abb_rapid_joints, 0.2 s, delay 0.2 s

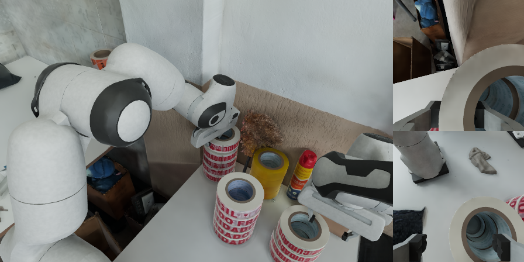R joints 10 -21 -6 -160 6 123 -113, 306 -266 219, -27 10 -96, 37 93 0, 77. L joints -13 19 -7 -117 14 137 -39, 572 117 205, 7 10 -99, 82 -57 0, 33. Camera -126 -6 873, 73 19 -66, 26 -97 0
T_ROB_R: MoveAbsJ [9.8,-21.5,-6.3,-160.0,5.9,123.2,-112.7], vmax, fine, tool0;
T_ROB_R: g_MoveTo 76.9;
T_ROB_L: MoveAbsJ [-13.0,18.8,-6.8,-116.7,13.6,136.5,-39.3], vmax, fine, tool0;
T_ROB_L: g_MoveTo 32.8;

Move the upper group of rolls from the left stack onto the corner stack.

T_ROB_R: g_MoveTo 78.0;
T_ROB_L: MoveAbsJ [-13.0,18.5,-6.8,-117.0,13.5,136.4,-39.2], vmax, fine, tool0;
T_ROB_L: g_MoveTo 0.0;
